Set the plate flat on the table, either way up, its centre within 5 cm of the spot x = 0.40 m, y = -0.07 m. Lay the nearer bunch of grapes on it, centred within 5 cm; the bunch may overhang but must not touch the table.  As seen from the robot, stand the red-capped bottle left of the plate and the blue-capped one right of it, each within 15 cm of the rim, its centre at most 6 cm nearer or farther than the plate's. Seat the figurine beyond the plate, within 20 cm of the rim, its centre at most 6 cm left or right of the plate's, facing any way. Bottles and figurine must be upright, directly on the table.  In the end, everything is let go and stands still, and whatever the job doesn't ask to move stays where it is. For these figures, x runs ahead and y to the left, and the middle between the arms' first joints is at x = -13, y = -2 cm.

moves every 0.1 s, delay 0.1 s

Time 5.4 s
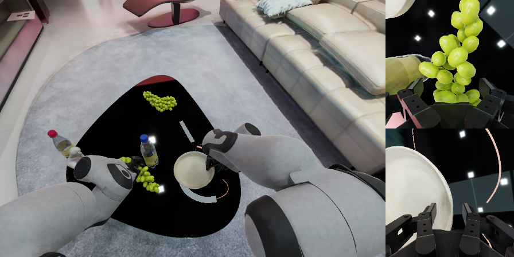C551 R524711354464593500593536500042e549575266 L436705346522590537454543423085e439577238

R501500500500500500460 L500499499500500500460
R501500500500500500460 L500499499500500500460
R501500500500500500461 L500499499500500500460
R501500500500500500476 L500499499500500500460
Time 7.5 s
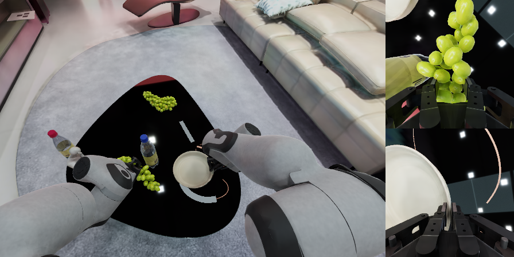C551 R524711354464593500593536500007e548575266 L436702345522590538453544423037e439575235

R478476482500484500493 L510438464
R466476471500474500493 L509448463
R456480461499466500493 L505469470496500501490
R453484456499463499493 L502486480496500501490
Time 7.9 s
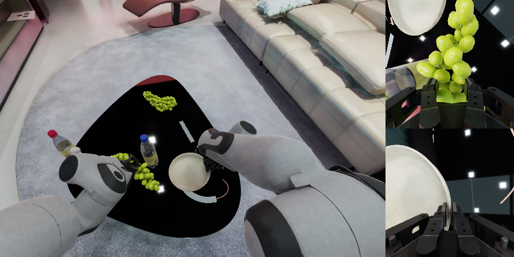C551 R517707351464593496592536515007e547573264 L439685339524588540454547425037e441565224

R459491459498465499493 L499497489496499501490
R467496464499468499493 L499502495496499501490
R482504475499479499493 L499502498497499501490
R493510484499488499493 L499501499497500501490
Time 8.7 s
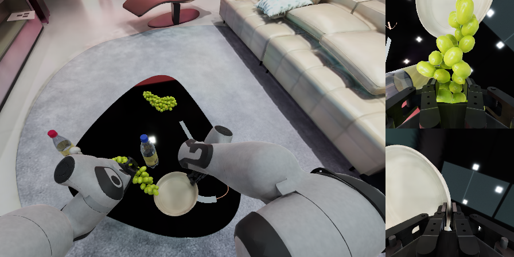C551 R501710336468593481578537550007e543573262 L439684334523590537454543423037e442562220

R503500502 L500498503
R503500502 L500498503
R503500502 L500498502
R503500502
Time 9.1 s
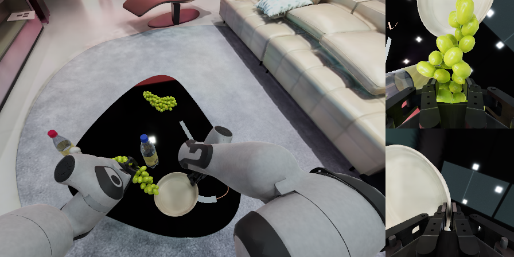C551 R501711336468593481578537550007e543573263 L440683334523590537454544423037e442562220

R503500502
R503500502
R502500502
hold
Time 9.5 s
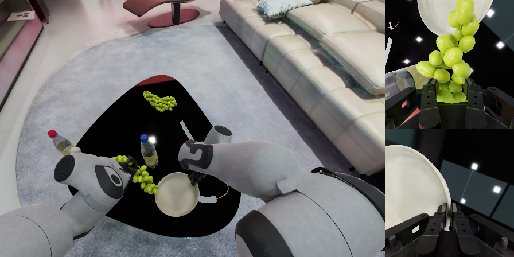C551 R502711336470593481577536552007e544573263 L440683335523590537454544423037e442562220

hold
R498500500
R498500500
R498500500
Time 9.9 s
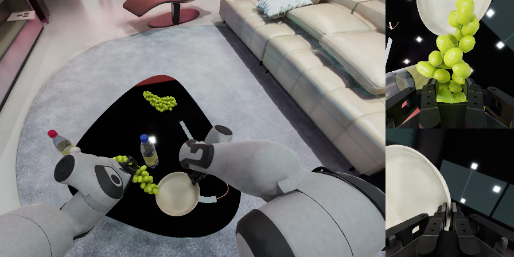C551 R503710337470593480578536551007e544574263 L440683335523590537454544423037e442562220

R498500499
hold
hold
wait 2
R500500499500500500535
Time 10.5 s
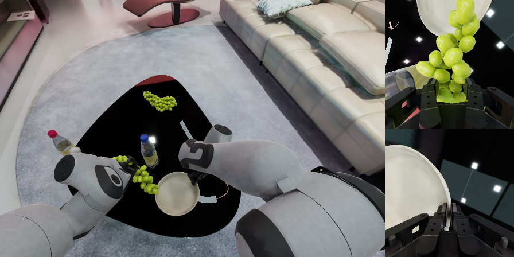C551 R502710337470593480578536551007e544574263 L440683335523590537454544423037e442562220

R500500499500500500535
R500500499500500500535
R500500500500500500522
R500499501501501500509
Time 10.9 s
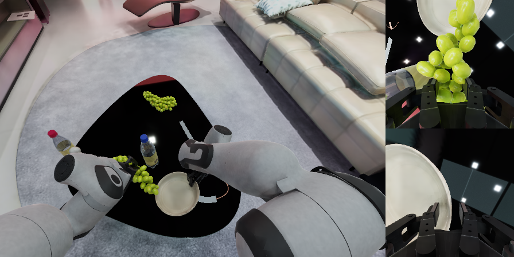C551 R502711336470593480578536551038e544574263 L440683335523590537454544423037e442562220

hold
hold
hold
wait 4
R504485503 L513502495
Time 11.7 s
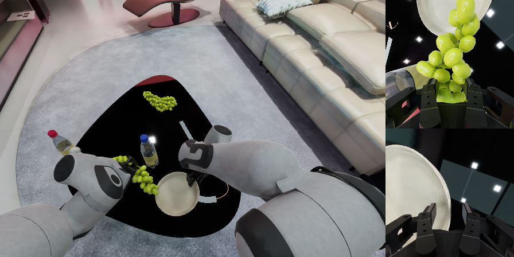C551 R502711337470593480578536551042e544574263 L439683335523590537454544423037e442562220

R508472505 L525503490500499500490
R515448512504503498500 L547506482
R521429516508507495500 L563507477501498501490
R525415517512510492500 L575507474501497502490
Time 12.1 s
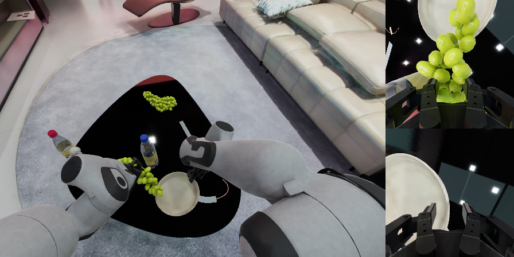C551 R504704341470594485580533550042e545571260 L447685333524590536454543422036e444562220

R525410514515512491500 L579505474502497501490
R526411510516512490500 L577504477502497501490
R526415509517513490500 L574503481502497501490
R525423509516513490500 L561507487502497502490
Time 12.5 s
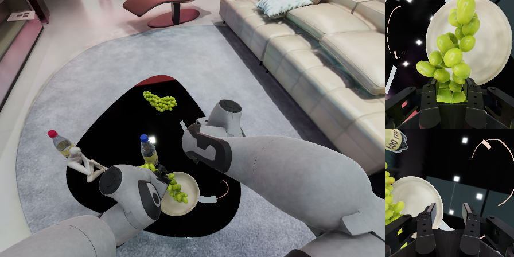C551 R510676351479598504588518543042e551561247 L472688327523590536456543421036e451562219

R525429510516512491500 L550513492502497502490
R521447507512510493500 L529519497502498502490
R517462504509507495500 L511525501501498502490
R512483499505504496500 L499524503501498502490
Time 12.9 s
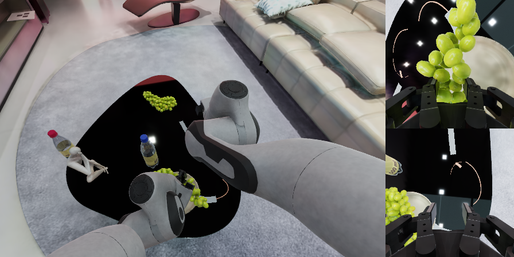C551 R516653356488597522594504533042e556555236 L489690323523590537456543421036e457562219

R509497496502501497500 L496520506
R507505494 L498512507
R506506494 L500507507
R506505495 L501505506
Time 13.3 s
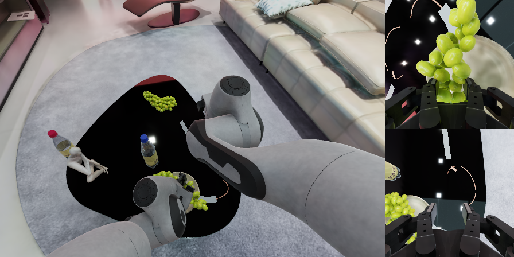C551 R517649357490596525595502531042e558554233 L489695323521591536457542420036e458564222

R506504496 L500504506
R505503496 L500504506
R503501496 L500504506
R501499497 L500504505
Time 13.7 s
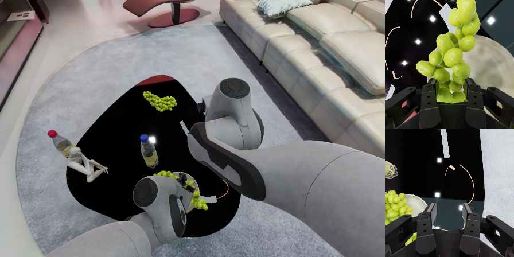C551 R518651356492597525595500531042e558554233 L489695323521591537457542420036e458565222

R500498498 L500504504
R500498499 L500503502
L499502501
hold
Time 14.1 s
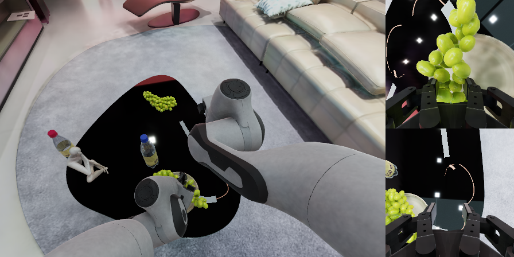C551 R518650355492596525595500531042e558554232 L489695325521590538457544421036e458566223

hold
hold
hold
hold
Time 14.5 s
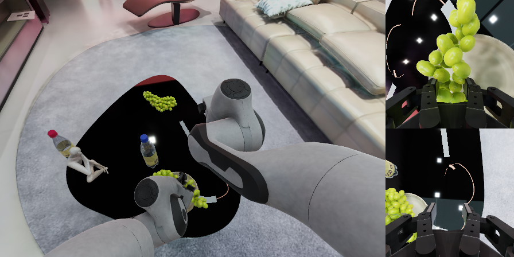C551 R518650355492596525595500531042e558554232 L489696325521590538457544421036e458566224

hold
R500501501500501500520 L500500499500500500534
R500501501500501500520 L500500499500500500534
R500501501500500500518 L500500499500500500534
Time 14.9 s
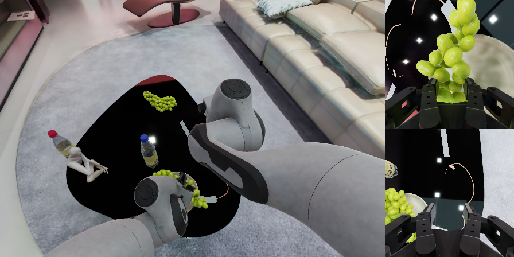C551 R518650355492596525595500531051e558554232 L489696325521590538457544421040e458566224

R500501501500500500505 L500499499500500500526
L501499499500500500514
hold
L501499499
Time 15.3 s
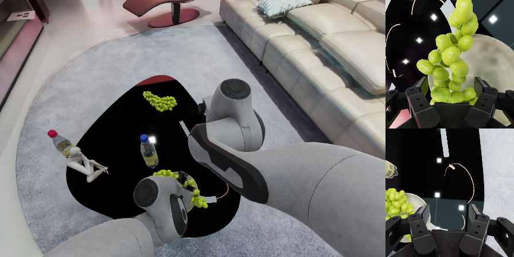C551 R518650355492596525595500531062e558554232 L488696325521590538458543421070e458566224

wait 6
L498487494
L495475488
L486453480
L478435471
R485499502501498500500 L459438478498488496500
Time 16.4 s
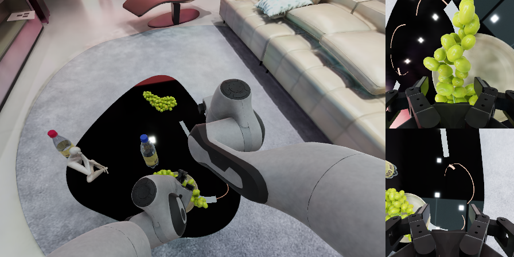C551 R518651355492596525595500531062e558554232 L487690325521589539457545421070e457563220

R471498503501496501500 L443448487498476492500
R444498505503492502500 L430465498497468490500
R423497507504489502500 L425479507496465489500
R408497510504487503500 L425486514496464488500
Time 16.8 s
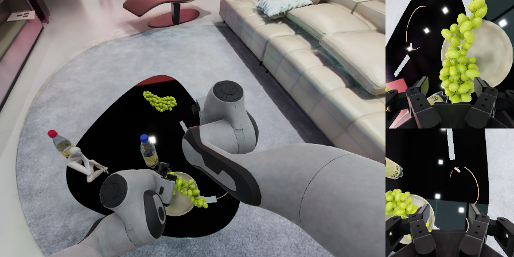C551 R508650355489595528593500537062e555555234 L469673325518587545485548414070e452556207

R402497512504487503500 L426488518496463487500
R402498515504488503500 L429485522497463487500
R403498517504488504500 L430482525497463486500
R407497518504489504500 L430482527497463487500
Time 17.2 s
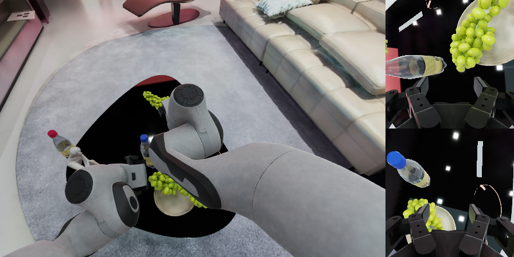C551 R482650356484594530587499549062e548558239 L448669329512586549521546414070e448556206

R410497517504489504500 L428484529497463487500
R428496516503491503500 L426487530497463488500
R444496514502493502500 L425489531497463488500
R467496512501496501500 L423490533497465489500
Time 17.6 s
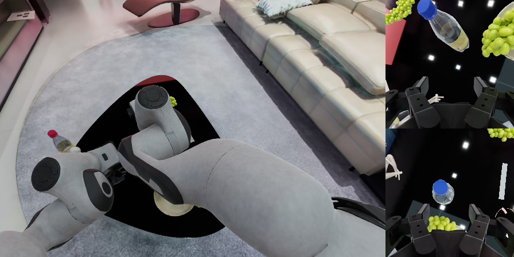C551 R457650358477592532581500558062e539563246 L426662337505585552558540429070e445556208

R484495509 L421490534496467490500
R494494506 L418490536496469491500
R497494504 L415489536496469491500
R498494503 L413489537496467491500
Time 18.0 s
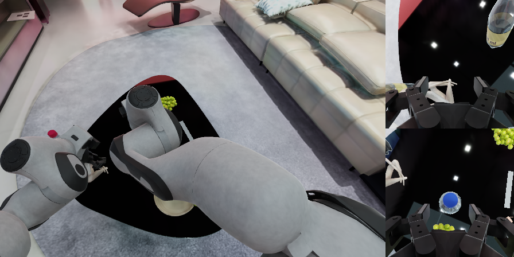C551 R452651360476591533580500560062e536566248 L404656345498586552583530454070e442559215

R498494502 L412489537496466490500
R499496502 L416490536496464490500
R499498501 L419492534496463490500
L427494532495462490500
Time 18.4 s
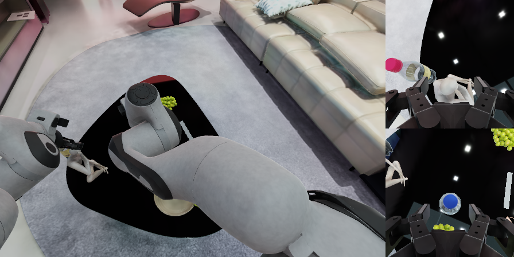C551 R452649361476591533580500560062e536566249 L379651353492587549598517486070e438566225

L433495530495462490500
L442497526495463491500
L449498523496464492500
L457499518496472495500
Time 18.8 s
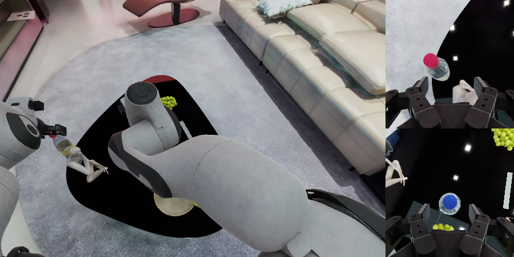C551 R451649361476592532580500560062e536566249 L362648360487589543597503523070e434575236

L463499515496478497500
L473500510496486499500
L480500505497492500500
L487500502497495501500
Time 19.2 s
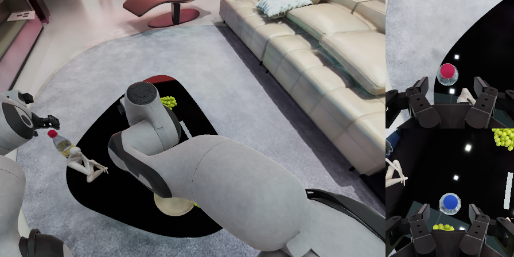C551 R451649361476592532580500561062e536567249 L354648365485591539591498541070e430583242

L490500499497496501500
L492500498498496501500
L492500498498496501500
L492501498498497502500
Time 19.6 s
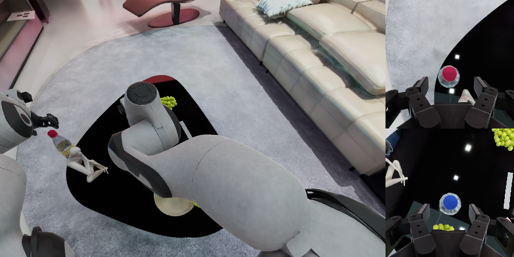C551 R451649361476592532580500561062e536567249 L353648365484591538590498543070e429585243

L494501498498498502500
L496501499
L498501499
hold
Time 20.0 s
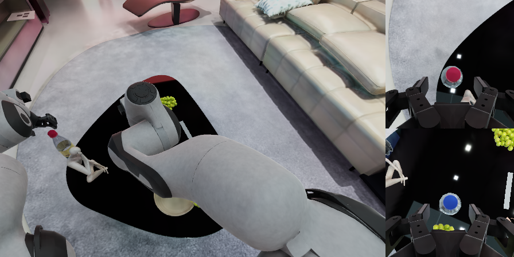C551 R451649361476592532580500561062e536567249 L351648365482591537589499545070e429586243

hold
hold
hold
hold
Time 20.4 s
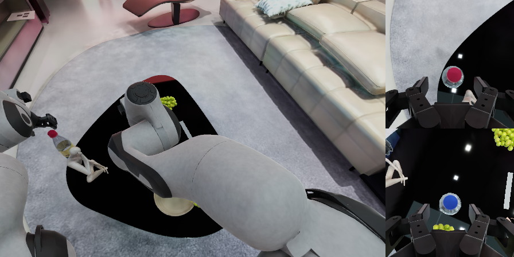C551 R451649361476592532580500561062e536567249 L351649365482591536589500545070e429586244

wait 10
R499510502 L502509502500500500492
R498520505 L503519506500500500492
R497528508 L502527509500500500492
R494534511 L501533512
R492532513 L498531513
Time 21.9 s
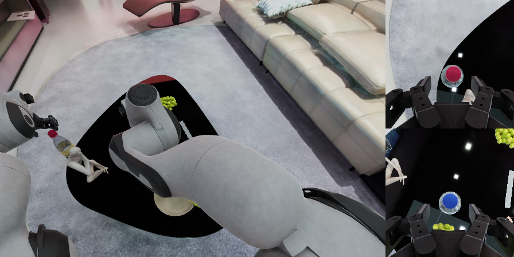C551 R452652361477592531580500560062e535567250 L351652365482592535589500545062e429588244

R491527514 L496526514
R491520513 L495518513
R490513513502499502500 L495512513
R491507512503499502500 L495507512
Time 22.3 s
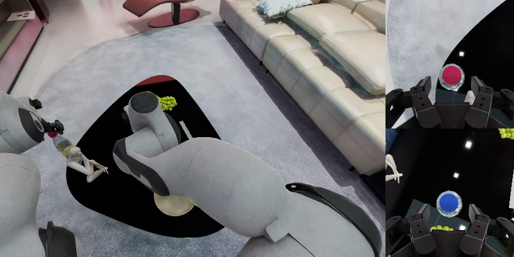C551 R451660362477592530580500560062e533570253 L351659367481592534589502545062e429591246

R492504511503500502500 L496504511
R492503510 L497503510
R493504509 L498503510
R493504509 L499503509
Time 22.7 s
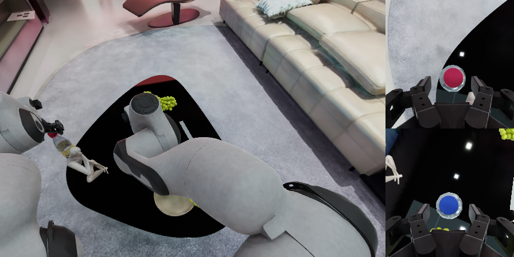C551 R451661363476592531580500561062e533571253 L351660367481592534589502545062e428592247

R493504509 L499503508
R494504508 L499503506
R495503506 L500502504
R497502504 L501500503
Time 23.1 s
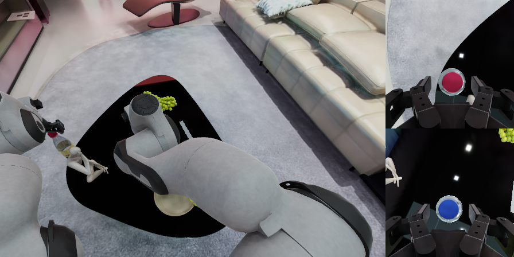C551 R450661364475591532580500561062e533571254 L350661369481592535589501545062e427593247

R498500502 L501499501
L501498500
R501498499
R501499498
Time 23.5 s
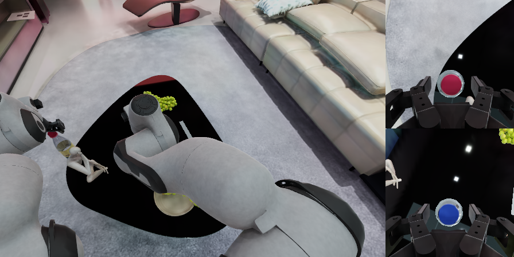C551 R449662365475591533580500561062e532573255 L350661370482591536589500545062e427594248

R501499498
R501499498
R501499498
R502499498
R502499498
R502499498
R502499498
R502499498
R502499498
R502500498
R502500498
R502500498
R502500498
R502501498499500499460 L501500499499500499460
R502501498499500499460 L501500499499500499460
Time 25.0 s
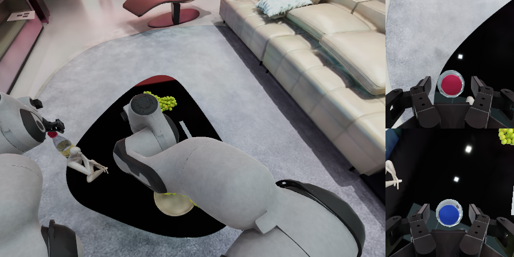C551 R449661365475591533580500560061e532572255 L350661370481591536589500545061e427594248

R502501498499500499460 L501500499499500499460
R501500499500500500460 L501499499500500500460
R501500499500500500472 L501499500500500500470
R500500500500500500472 L501499500500500500472
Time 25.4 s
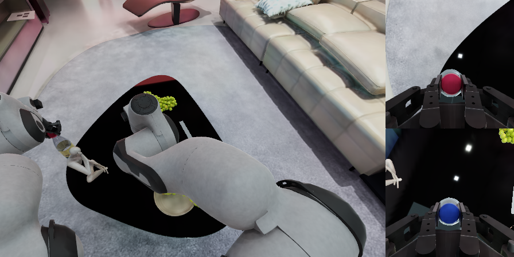C551 R449662365475591532580500560028e532572255 L350661369482592536589500545028e427594248

R500500500500500500472 L501499500500500500472
L500499500500500500472
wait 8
R504487500 L503486502
R508473500 L505473504
R531467498500503500490 L524466517500503500490
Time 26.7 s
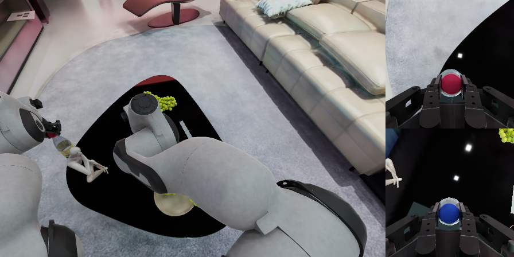C551 R449661365476592532580500560028e533571254 L351660369483592536590500545028e427594248

R553463497501506500490 L540463528500505501490
R573468493501509501490 L558469532500506502490
R585475489501510500490 L568478532500506502490
R588482483501511500490 L573487516499506503490
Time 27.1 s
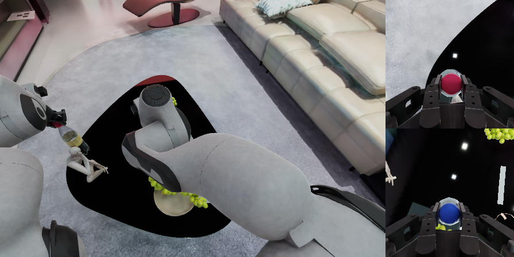C551 R463654365478592533583500555028e539566249 L363649376487591538592497538028e430592247

R585486479502511501490 L573492499498506503490
R581490475503510502490 L567497475498506503490
R578492473503510502490 L562500455499506502490
R577495470503510502490 L555504436499506502490
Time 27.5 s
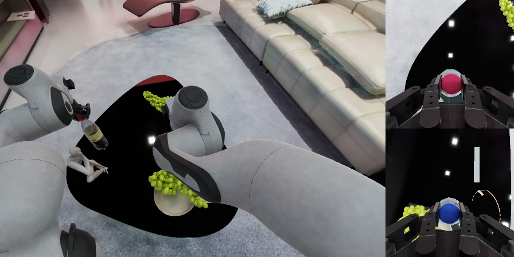C551 R490652359483593534589500545028e550557239 L386646380490591539596498529028e439586245

R576497469503510502490 L551507423499506502490
R574499467503510502490 L549510416499507502490
R572501465504510502490 L549510414499508502490
R559505469504509502490 L551510416499508501490
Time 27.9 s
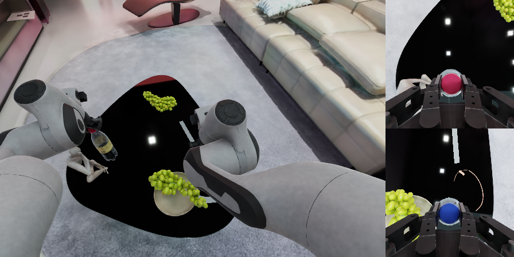C551 R514654350487593535594500535028e560553228 L402648363491592539597499524028e447569230

R547509474504508502490 L551508419500508501490
R527511485504505502490 L551507422501508501490
R513512495504502502490 L552505425502507501490
R504508504504501502490 L552504427503507501490
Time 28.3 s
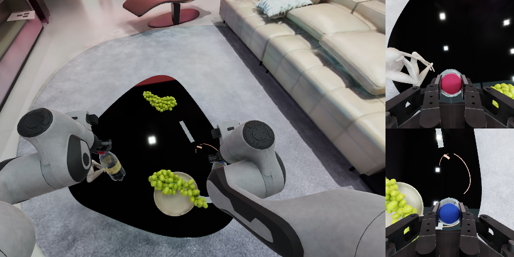C551 R528660340490593536596500528028e565551219 L416652341494593537599500516028e446557210

R500504509504500501490 L552503429504507500490
R500500512503500501490 L545506441504506499490
R500500512 L537509452504505499490
R500500512 L524512471504503500490
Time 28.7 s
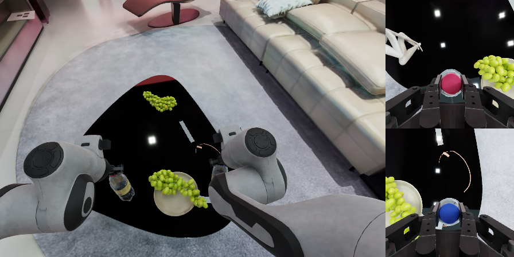C551 R529662339489592537596500528028e566551219 L430655321497593537600500509028e440552193

R500499512 L513514486504502501490
R500499512 L505511497504500502490
R500499512 L501508503504500502490
R500500511 L500503506504500502490
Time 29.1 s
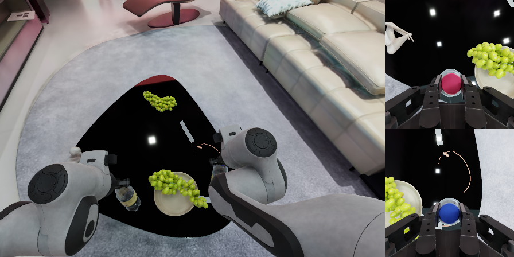C551 R529662339489592538596500528028e565551219 L435661314499593537600498507028e438551188

R499499509 L499501508504500502490
R498499507 L499500508504500503490
R497499505 L498499509503499503490
R498499504 L498499508503499503490
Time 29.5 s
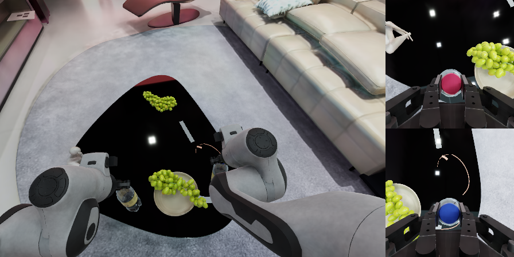C551 R529662341489591539596500528028e565551220 L435661314499593538600498507028e438551188

R498499502 L498499508503499503490
L498500508503499502490
L499501506
L499501503
